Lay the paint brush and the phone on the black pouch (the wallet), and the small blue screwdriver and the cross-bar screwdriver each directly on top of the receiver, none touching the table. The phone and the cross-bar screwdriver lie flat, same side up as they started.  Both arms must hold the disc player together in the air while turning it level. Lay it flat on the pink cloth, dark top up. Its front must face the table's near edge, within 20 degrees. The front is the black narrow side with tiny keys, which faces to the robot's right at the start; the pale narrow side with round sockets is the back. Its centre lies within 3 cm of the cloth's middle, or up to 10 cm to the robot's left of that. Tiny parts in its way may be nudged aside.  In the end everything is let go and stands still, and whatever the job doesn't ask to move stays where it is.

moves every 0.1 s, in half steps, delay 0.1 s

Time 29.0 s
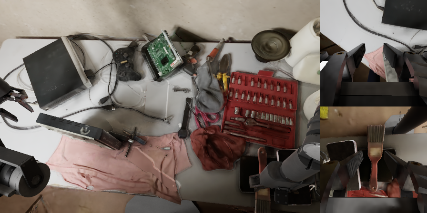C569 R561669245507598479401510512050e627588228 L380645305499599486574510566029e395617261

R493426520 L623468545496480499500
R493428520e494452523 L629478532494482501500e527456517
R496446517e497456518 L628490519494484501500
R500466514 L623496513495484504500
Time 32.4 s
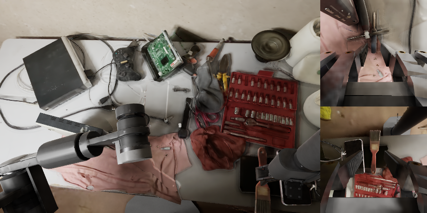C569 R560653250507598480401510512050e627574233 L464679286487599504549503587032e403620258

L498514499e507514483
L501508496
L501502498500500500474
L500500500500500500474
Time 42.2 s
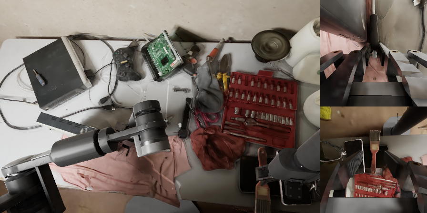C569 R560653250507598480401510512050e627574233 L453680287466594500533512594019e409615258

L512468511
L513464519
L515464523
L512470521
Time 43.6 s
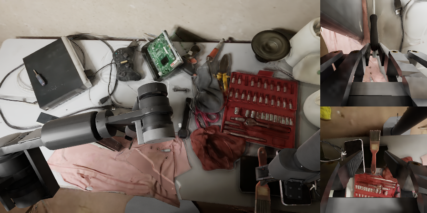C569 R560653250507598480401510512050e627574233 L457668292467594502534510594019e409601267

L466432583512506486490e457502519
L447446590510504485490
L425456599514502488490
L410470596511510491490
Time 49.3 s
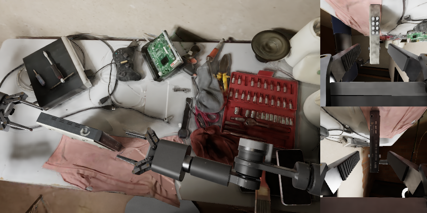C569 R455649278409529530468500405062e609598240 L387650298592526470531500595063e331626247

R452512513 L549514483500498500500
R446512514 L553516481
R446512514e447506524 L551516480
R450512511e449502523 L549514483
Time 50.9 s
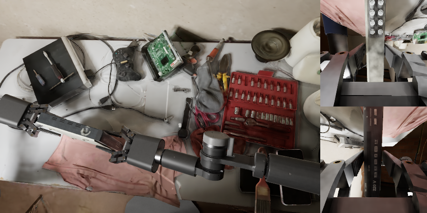C569 R438654282409529530469501405038e592602246 L405655293592526471530499595038e342637239

hold
hold
R496500502500500500485 L502500501498500499485
R492498504499498502485 L503500500497500500486
R493498503499498502486 L503500500497500500486
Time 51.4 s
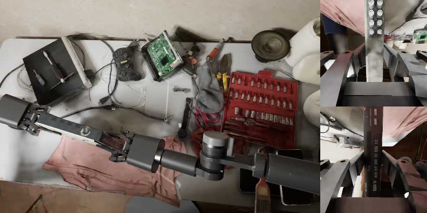C569 R438654282408528529470500405034e592602246 L405655293592526471530500595035e342637239

hold
hold
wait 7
R500492500 L500492500
R503482500 L497484500
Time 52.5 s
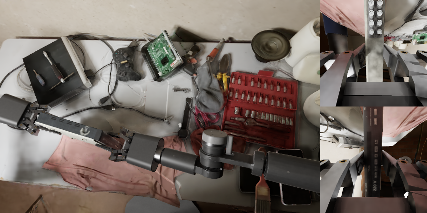C569 R437654283409528529470499405034e592601247 L405655293592526471530500595035e341637239

R502468504511500498490 L497470505510500497490
R499456509522500493490 L500458507519500494490
R499460509530500492490 L500462510529500491490
R499466509540500489490 L499472512538500488490
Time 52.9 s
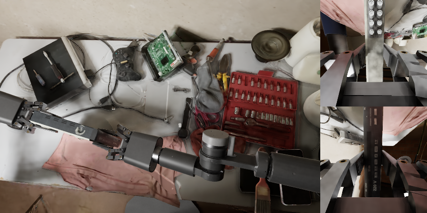C569 R437647284410528533470514406034e592600247 L405647295593526475530486594034e342637239

R499474509541500487490e497508498 L499478512541500487490
R499478509541500487490e492498504 L501482513541500487490
R498484510542498488490 L500488514541500487490
R496490509542498488490 L500490514541500487490
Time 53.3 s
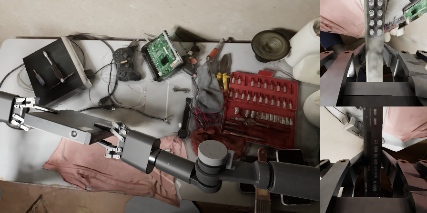C569 R438643287413525542473546415034e592603246 L405643298596523482527454584034e343639237

R496494512541500487490 L501492516539500486490e522508496
R498496510541500487490e484494508 L501496516539500486490e523508499
R498498513542500486490e482488515 L502496518542500486490
R495496514545498485490 L501498520542500486490
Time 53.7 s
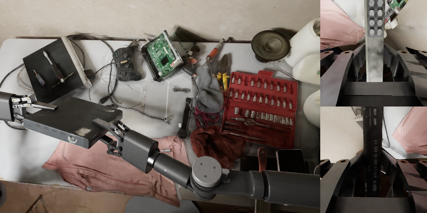C569 R438642290415519549479573435034e590605246 L405642301598518489521427565034e346640236

R497502518541500487490 L501500520541500487490
R499508519541500487490e483498507 L502502521539500486490
R499508522541500487490e478488514 L502504526539500486490
R498506520542500486490 L500506527538500488490
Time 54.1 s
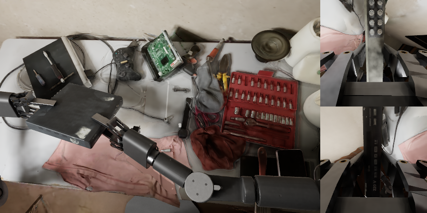C569 R438642294416512554487590458034e587607246 L405643305599512493514410541035e347640237

R499510526539500486490 L501506530538500488490
R499514529538500488490e479504505 L501508533536502487490
R501514530532500489490e477496508 L501508533532502489490
R498512528527498490490 L501508533526500491490
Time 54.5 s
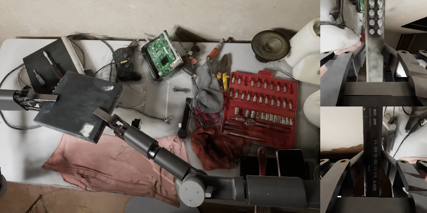C569 R438645302417503556497599489034e583608246 L406645313600503495503401510035e348637242

R499508522519500494490 L501506523517500493490
R500508514510502497490 L502504514508500496490
R498504506e491492506 L501500508
Re494490508
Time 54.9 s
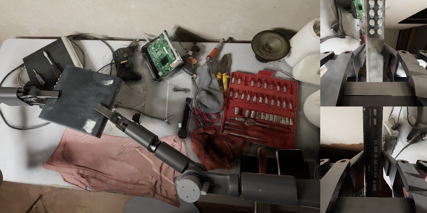C569 R438646305418501557500600499034e581609246 L406646316600500495500400501035e347633246

hold
hold
hold
L500500500500500500540
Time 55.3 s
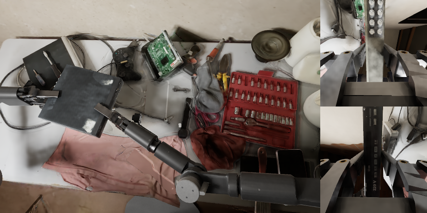C569 R438646305418501557500600499034e580609247 L405646316600500495500400501035e347633246

L500500500500500500540
L500500500500500500533
L500500500500500500514
hold
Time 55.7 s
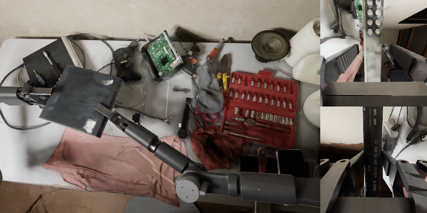C569 R438647305418501557501600499034e580608247 L405646316600500495500400501072e347633246

hold
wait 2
L495504497500498500500
R498500499500502500490 L493510493500496500500
R498504496500506500490 L488514486500490500500
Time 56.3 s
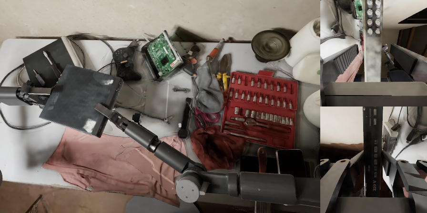C569 R438646305418501557501600499034e580609247 L405646316600500495500400501073e347634245

R496506492500508500490 L482514480500486500500
R496508492500510500490e473494510 L480514473500482500500
R493508493500512500490e466490513 L480512473500480500500
R486506488501512498490 L484514471500478500500
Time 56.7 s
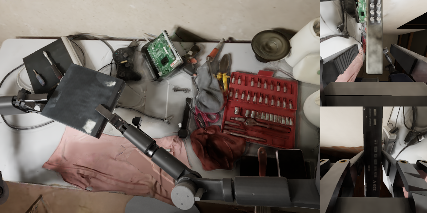C569 R438648304422501563500600499034e576609247 L401648312600500507500400501073e349642233

R488508486500512500490 L488514472500476500500
R491510489499512502490e457498506 L499514477500476500500
R490510490499514502490e450490511 L507514480500478500500
R485506487501512498490 L519512484500478500500
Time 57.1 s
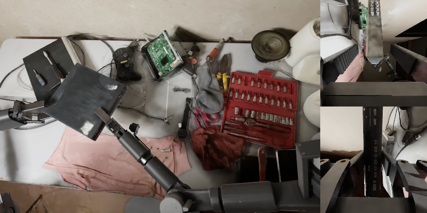C569 R437650303430500572500600499034e568610248 L400650308597500526500400500073e358651216

R486508488498510499490 L525510488498480499500
R491508491498510499490e462498502 L531508490498484499500
R493506493500510500490e459492506 L533508494498484499500e566508461
R489502492 L527504497500488500460e550504471
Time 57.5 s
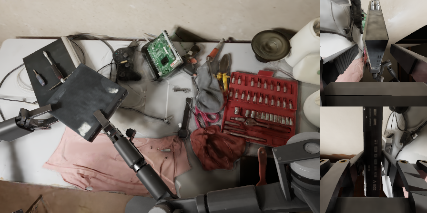C569 R435651302436501577501600500034e561611248 L405652307592501539501400501073e368654206

R493504495 L521500498501494498460
L511502498501498498460
Re481484509 L504502498500500500476
Re478480511 L501502498500500500486
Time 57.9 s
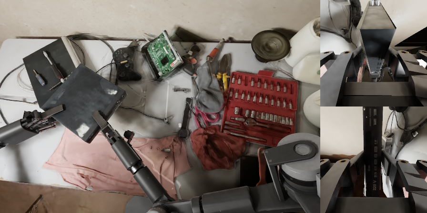C569 R435652301436501577500600499034e558610248 L407652307590500543500400500035e374655203

R496496499 L500500500500500500486e485502490
L500500500500500500486e484502488
L502504497
hold
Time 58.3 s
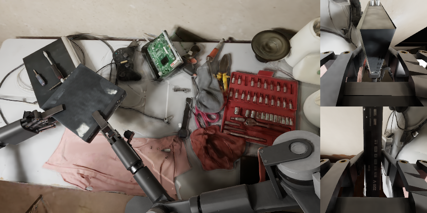C569 R434651301437501577500600499034e556608249 L407652307590500543500400500035e372655202

hold
hold
R501502498500502500536
R501502498500502500536
R500502500500502500529
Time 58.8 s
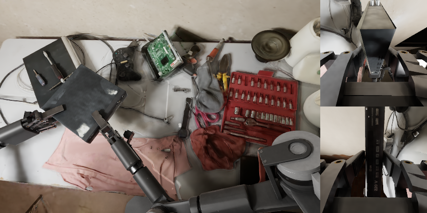C569 R434651301437500577500600500060e556608249 L408654306591501542501400501035e372655201

R502504501500502500510
hold
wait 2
R513500485
R525500471
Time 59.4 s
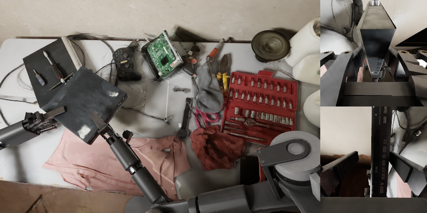C569 R435650300437499578499600500068e557608250 L408653306591501542501400501035e372655201

R551502462498498499500
R572500460e547470516
R594498505501494498500e564442528 L500502490500504500490e480502491
R598492542501490498500 L501504481500508500490e474502489
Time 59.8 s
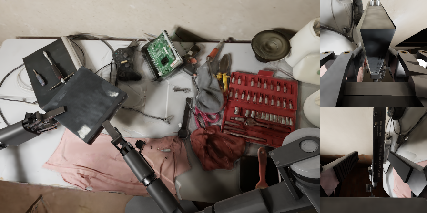C569 R448650294434500575499600499068e567603251 L408653306591500541499400501035e370655201

R613490562502494497500 L504510463498516503490
R614490561501496498500 L506508453498524503490
R618488551501496498500e580432505 L507508456497532505490
R619488542504496498500e576432500 L506506460494536508490
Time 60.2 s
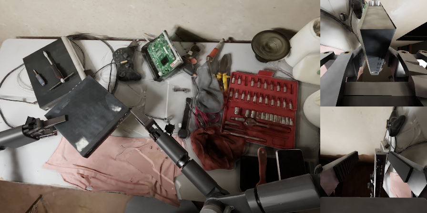C569 R468648304431500573499600499068e583591254 L410654297596502528501400503035e364655202

R606490526504496498500 L504502466493536510490
R597492515 L505500472493536510490
R570494505 L507500476495538511490
R543496501 L509500477495538511490
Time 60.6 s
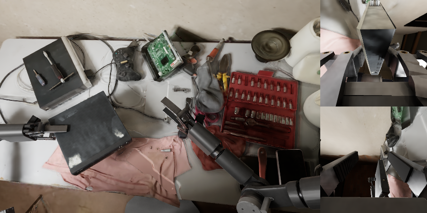C569 R488646308429500571500600500068e596581253 L412655289600509500509401507035e354651214

R520498499 L511500481496538512490e484466582
R507500500 L513502482498540513490e493462586
Re492492504 L518500485498540513490
Re491490506 L518504485498540513490
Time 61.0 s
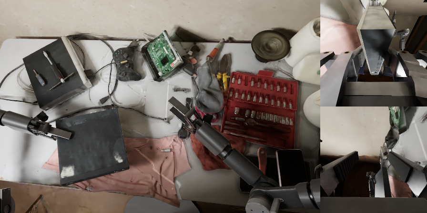C569 R492645308429499571500600501068e599579252 L415656283592518466521402505035e350643233

L519510484498538513490
L522516483500538514490
L518524485501528508490
L515530486499518504490
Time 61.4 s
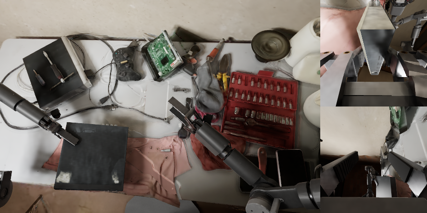C569 R492645307429499570500600501068e598579252 L418660280579526444530405498035e352635246

L508530489499508504490
L502524494
L498516496
L500510497
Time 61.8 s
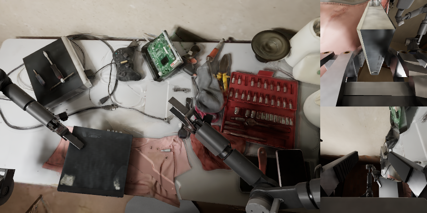C569 R492645307429499570500600501068e598579253 L419665278576527441532405497035e353634249

Re494492505 L500506500
Re494492505
hold
hold
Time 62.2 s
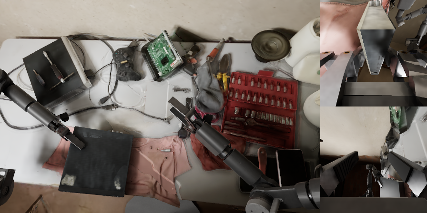C569 R492645307429499570500600501068e597578253 L419666278576527441532405498035e353634249

hold
hold
L500504500500500503540
L501506498499500504540
L501510498500502510533
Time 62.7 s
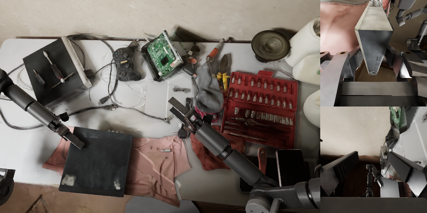C569 R492645307429499570500600501068e597578253 L419666278576528441533406497051e353634249

L503514500503502517514
L506514499502500518500
L504514498502500518500
L504514498503500517500
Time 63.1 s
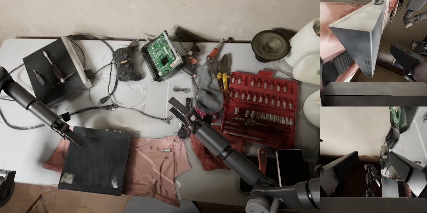C569 R492645307429499570500600501068e597578253 L420669278571538441544410496073e354634249

L504514498503500517500
L497512498502500514500
L490510500501500508500
L482506502
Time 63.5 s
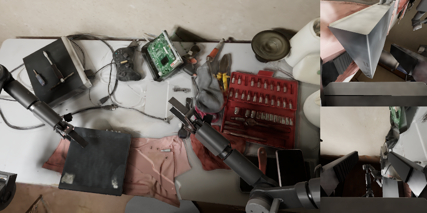C569 R492645307429499570500600501068e597578253 L420671278567546442553416495074e354635248

L479502502
L475500504
L473500503
L475500504
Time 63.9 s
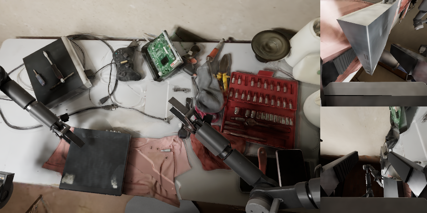C569 R492645307429499570500600501068e597578253 L416672278566547442554416495074e352634248

L475502504
L465484505
L457468506
L458454507
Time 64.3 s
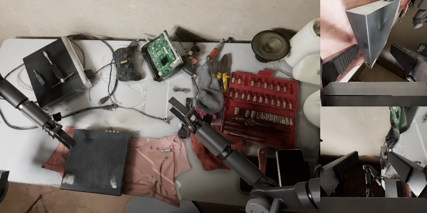C569 R492645307429499570500600501068e597578253 L408669279566546441554416495074e349632249

L463442508
L468442507e499488512
L474446506e505490511
L487460505
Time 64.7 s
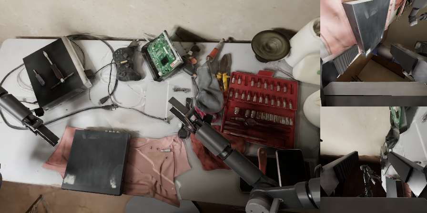C569 R492645307429499570500600501068e597578253 L401656280566547441555416495074e346630251

L492476504
L496490502
hold
hold
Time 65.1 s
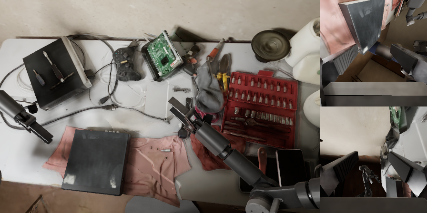C569 R492645307429499570500600501068e597578253 L400653280566547442554416495074e346629252

hold
hold
hold
hold
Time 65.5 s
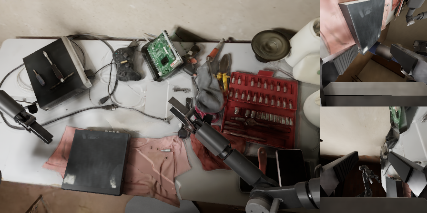C569 R492645307429499570500600501068e597578253 L400653280566547442554416495074e346629252

hold
hold
hold
hold
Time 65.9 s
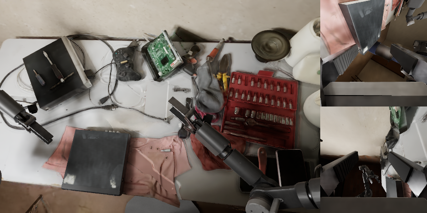C569 R492645307429499570500600501068e597578253 L400653280566547442554416495074e346629252

hold
hold
hold
hold
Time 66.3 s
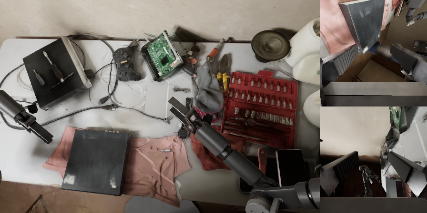C569 R492645307429499570500600501068e597578253 L400653280566547442554416495074e346629252

done
